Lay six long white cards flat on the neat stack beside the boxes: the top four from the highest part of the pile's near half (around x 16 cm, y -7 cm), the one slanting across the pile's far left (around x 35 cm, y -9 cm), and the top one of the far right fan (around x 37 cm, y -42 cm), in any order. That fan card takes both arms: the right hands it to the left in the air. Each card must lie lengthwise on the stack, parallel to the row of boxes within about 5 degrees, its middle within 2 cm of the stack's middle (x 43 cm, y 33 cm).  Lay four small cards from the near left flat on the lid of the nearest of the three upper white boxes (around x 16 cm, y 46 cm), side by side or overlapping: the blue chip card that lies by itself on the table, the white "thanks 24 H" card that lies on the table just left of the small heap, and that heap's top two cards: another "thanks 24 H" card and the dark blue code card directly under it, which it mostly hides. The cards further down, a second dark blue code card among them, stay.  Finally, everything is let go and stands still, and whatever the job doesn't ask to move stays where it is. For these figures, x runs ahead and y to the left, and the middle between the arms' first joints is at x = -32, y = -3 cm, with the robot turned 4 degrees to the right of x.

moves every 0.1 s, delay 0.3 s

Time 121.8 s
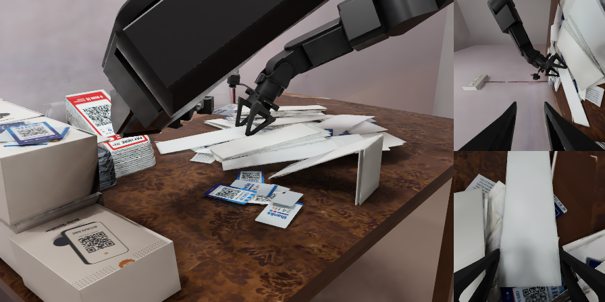C519 R509585525447583483475504597087e596502518 L486545466554500584500600500039e484507364

hold
R500493500
R500486501
R500477501
R498471503
R497461501
R495453501
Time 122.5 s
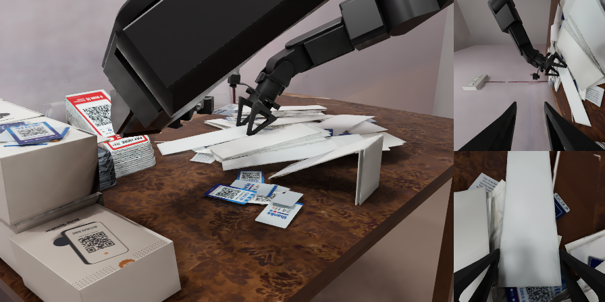C519 R510584524449585483475504597087e598502520 L486545466554500584500600500039e484507364

R492454502501499504490
R491461504501499504490
R493477502500499503490
R494486504
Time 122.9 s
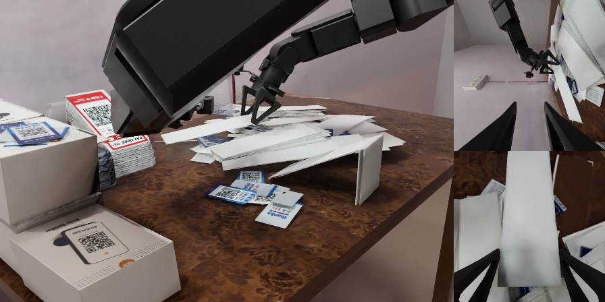C519 R512573524450585483475504597087e604500524 L486545466554500584500600500039e484507364

R496489507
R496489507
R495489507
R495489507
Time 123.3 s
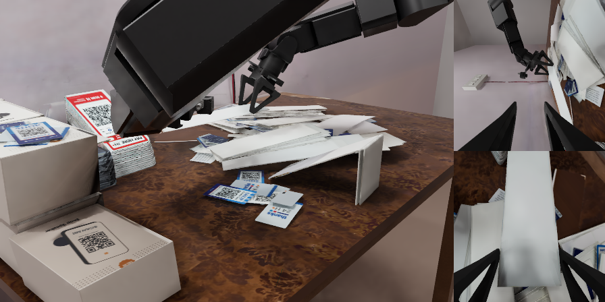C519 R511570523449584482474505596087e605498525 L486545466554500584500600500039e484507364

R496490506
R498494505
R500499502
hold
hold
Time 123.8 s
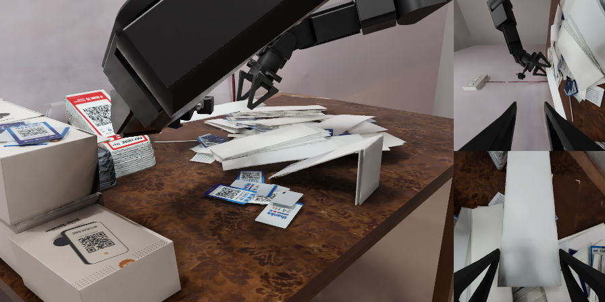C519 R510567524448583483474504597087e605497526 L486545466554500584500600500039e484507364

hold
R505489496500497501490
R509477492500494501490
R521462483500485504490
R529453475501478506490
R534467470501476506490
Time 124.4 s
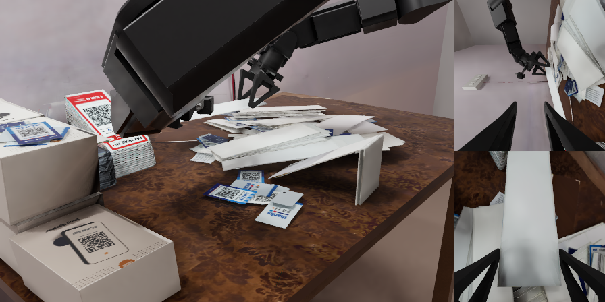C519 R513563522449583479468504595087e610494528 L486545466554500584500600500039e484507364

R534483468500476506490
R527498473500482503490e518504502
R520501480500488501490e513506500
R510503489499495501490
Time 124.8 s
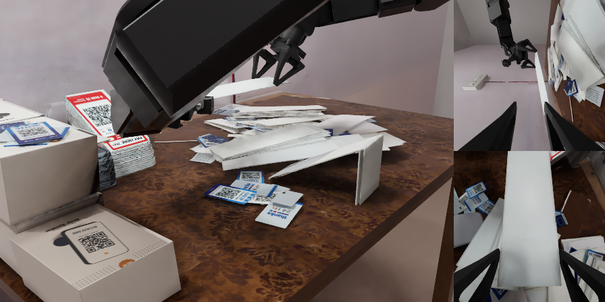C519 R524551514450579465443500582087e619490532 L486545466554500584500600500039e484507364

R506506494
R503506496
R503505496
R503506496
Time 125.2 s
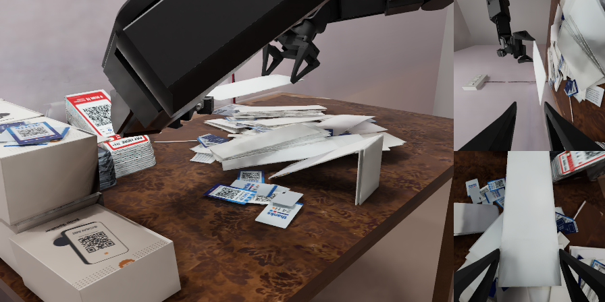C519 R528550510452579461435499576087e623490533 L486545466554500584500600500039e484507364

R503506496
R503505497
R501502498
hold
hold
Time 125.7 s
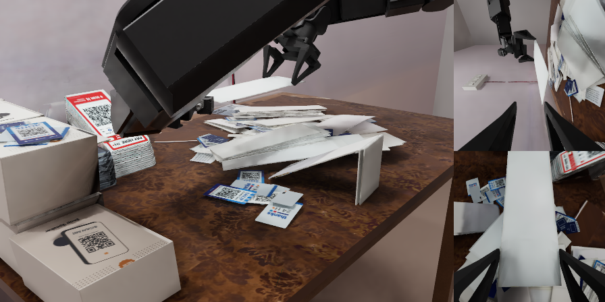C519 R529551509453579460435500576087e623490533 L486545466554500584500600500039e484507364

hold
L504510505501499499496
L509520509502499499500
L513523517502499498500
L516524518
L512515516
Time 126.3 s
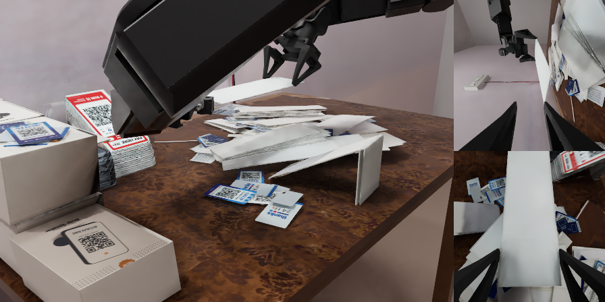C519 R529551509453579460435499576087e623491532 L486546468554497584499600504036e485509366

L510508514
L506505508
L504504503
L501504500499499500464
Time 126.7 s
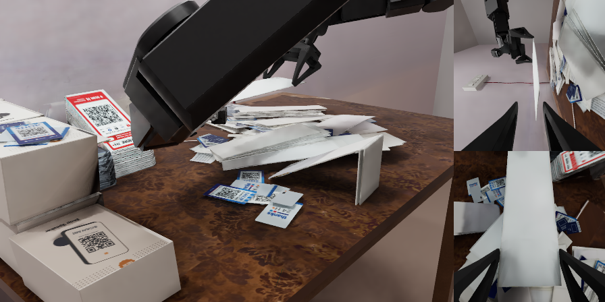C519 R529551509453579460435499576087e623491532 L491551474553496585501600504036e487513372

L501504500499499500464
L503504499499501500478
L502503499
L502502500
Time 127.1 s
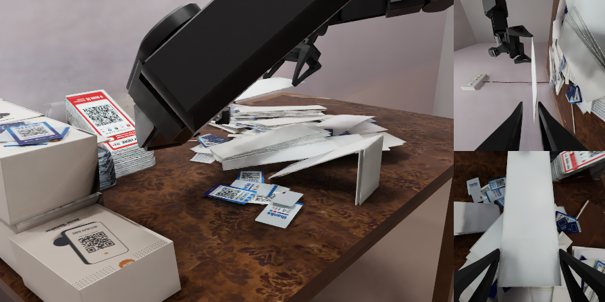C519 R529551509453578460435499576087e623491532 L492552475552496585501600504002e488514373

L501502500
L501502500
hold
hold
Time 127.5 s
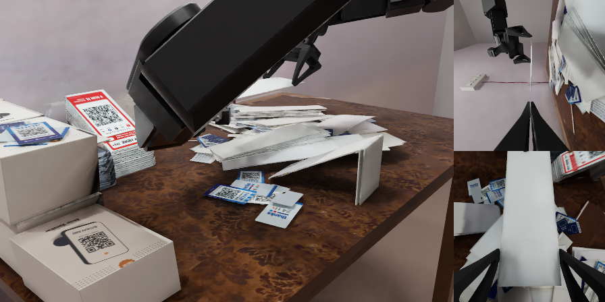C519 R529551509453579460435500576087e623491532 L492552475552496585501600504001e488514373

hold
R500500501500500500514
R500500501500500500513
R500500501501500500511
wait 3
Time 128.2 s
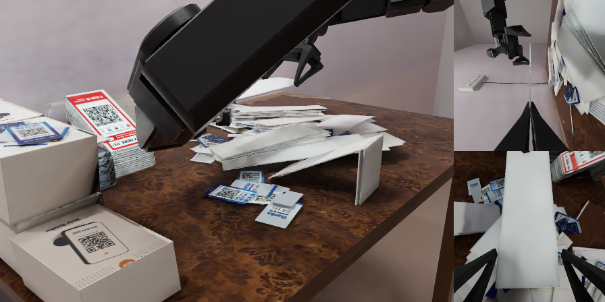C519 R529551509453579460435499576098e623491532 L493552475553496585501600503001e488514373

hold
R505490504
R511480509
R521478527500507501500 L490498492500498500499
R525477544501515502500 L480496483
R528492552501523502500 L470493479500486500499
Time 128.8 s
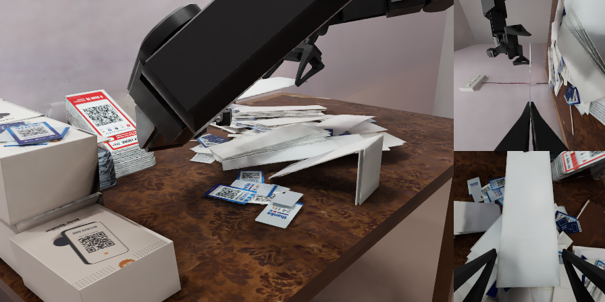C519 R532550509454579459434501575099e627489533 L493552475553497585501600503001e488514372

R526507551500526502500 L463493479500474500499
R526519544498526501500 L479491477501475500499
R527524542498526500500e532517491 L491488486502476499499
R527519545499526501500e530516491 L491484489503476499499
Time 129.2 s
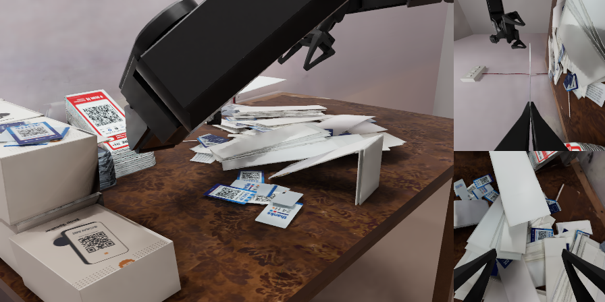C519 R541545530442578477460497591099e641487534 L480552469533498594500600502001e487512366

R526517548499527502500 L488486487502476499499
R527519549500527501500 L480490482502475499499
R528520551499528501500 L478492482502475500499
R529522550498528501500 L476494482502475499499
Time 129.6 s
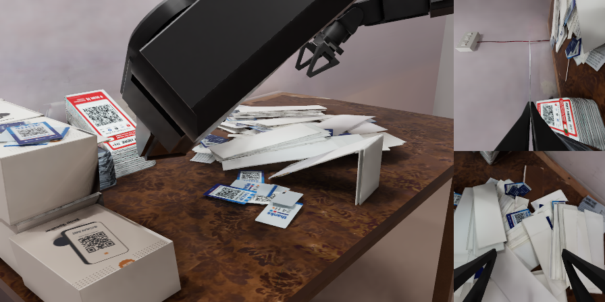C519 R550553548436577499496498600099e652491532 L471550464493497600499600503001e489511355

R530522552499528501500 L473494481502475499499
R528521547499526500500 L470495480501474500499
R524519543499524500500e499516494 L470496480501474500499e509510494
R516514529499516501500e497515495 L470499481502474499499e510514499
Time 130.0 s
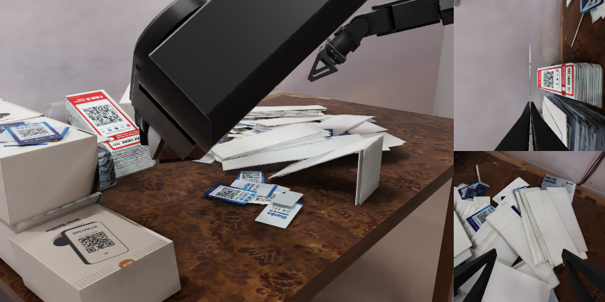C519 R560559567438575523534499594099e656495530 L458550456454497589498600503001e491512350

R507513517498511501500 L470503483503474498499
R503509507499506500500 L470516484501478499499
R501505503 L464529479500480500499
R500504499 L469529481499485500499
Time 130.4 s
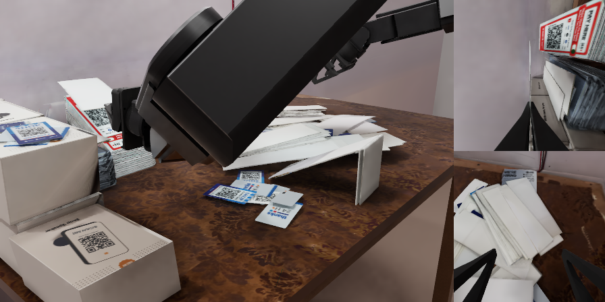C519 R567564581445575538556499583099e657498528 L444549447424496564498600503001e494516350

R500504499 L478523486499490500499
R500504499 L488508493500495500499
R499504499 L493501498
R499502499 L496495501
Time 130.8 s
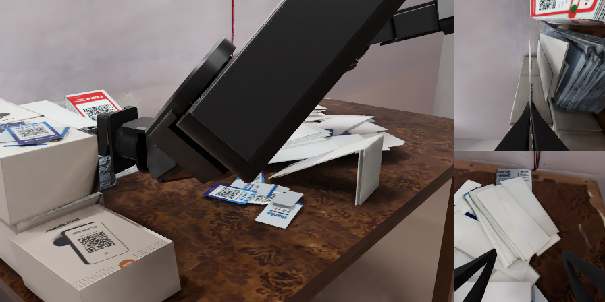C519 R568564582446574539557499582099e656499528 L435560440412497548498600502001e497522355

L497495501
L497495501
L498496501
L499497501
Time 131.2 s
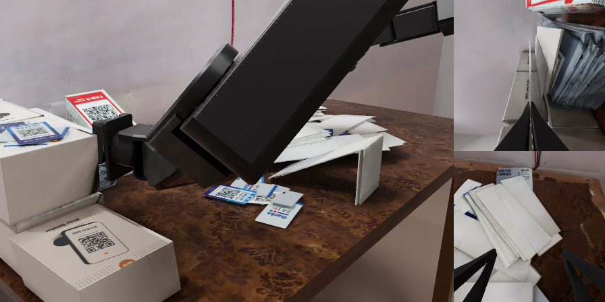C519 R567565581446575539557499582099e656499528 L433561439412498547498600501001e497523356

hold
hold
hold
L507490506500504500499
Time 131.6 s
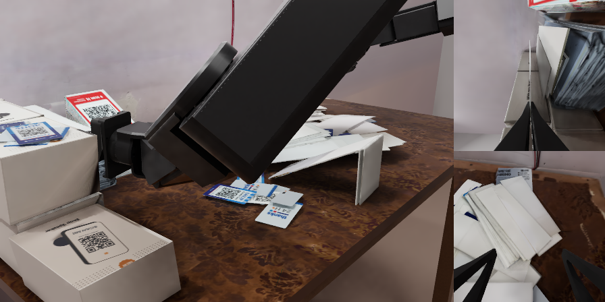C519 R568565581446575539558499582099e656499528 L433561440411497546498600502001e497522355

L515481511500508500499
L531468523501517501499
L544465530500524500499
L553476534501528500499
L554485534501530499499
L551495533499529499499
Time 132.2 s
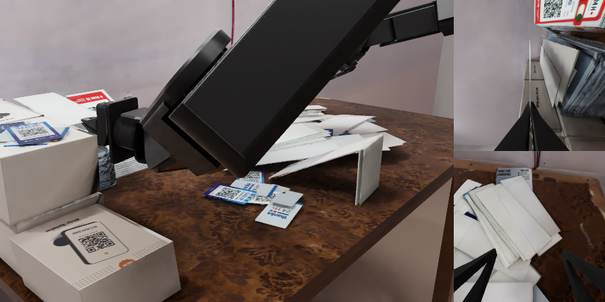C519 R568565581446575539558499582099e656499528 L441552447421498562498600500001e495518352

L548495532499529500499
L544494539498528500499
L543496545497528500499
L542494555498527500499e494505535
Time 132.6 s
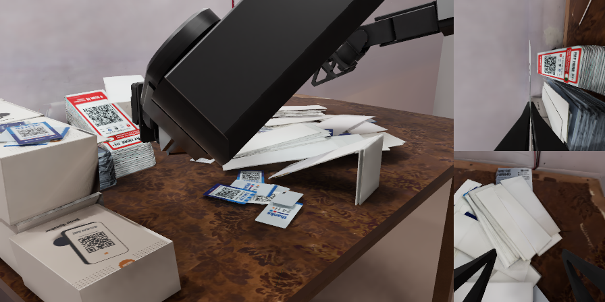C519 R568565581446575539558499582099e656499528 L463548463459499591498600500001e492514354

L539499562496524500499e496508547
L531503563495521501499
L526502563494521503499
L524508562492516504499
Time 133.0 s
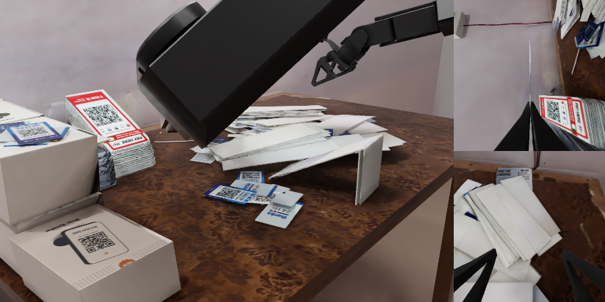C519 R568565581446575539558500582099e656499528 L478546482492503600498600497001e489514364

L526513562490512505499
L531520560488508506499
L532522559488504508499
L530522552489502508499
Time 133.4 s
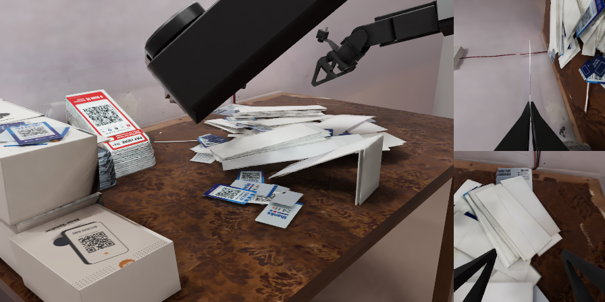C519 R568565581446575539558500582099e656499528 L489546507517513598492599488001e489513388

L527522547489501507499
L517519533491500506499
L510514522494500505499
L502511508496500503499
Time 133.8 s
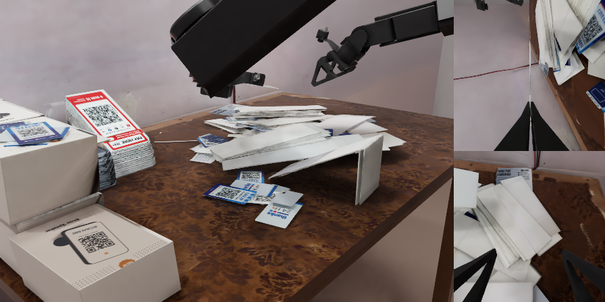C519 R568565581446575539558500582099e656499528 L502552529519529594482595474001e493511409

L496510500497499501499
L496507498
L498505498
L499505499
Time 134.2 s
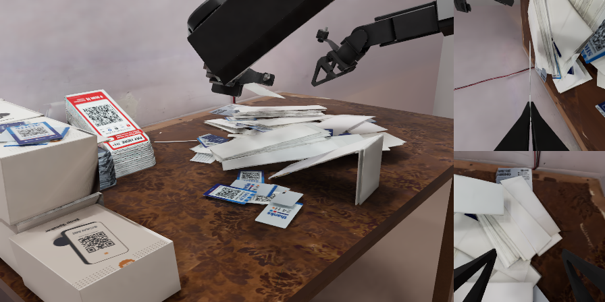C519 R568565581446575539558500582099e656499528 L505555535518534592479593470001e497510418

L499505499
L499504499
L501503499
hold
hold
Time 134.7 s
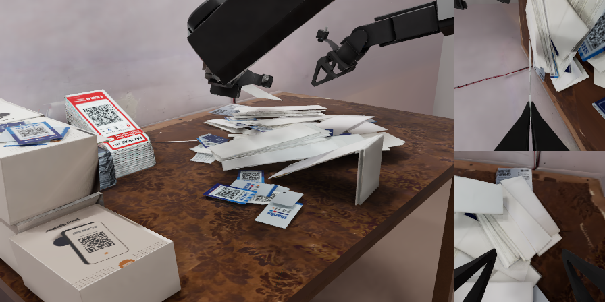C519 R568565581446575539558500582099e656499528 L504556535518535592479593469001e497510418

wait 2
R497506511501505501460 L502506498
R495511522502511502460 L504511497
R490519534502518502460 L504513497
R485520541503522503460 L505516496
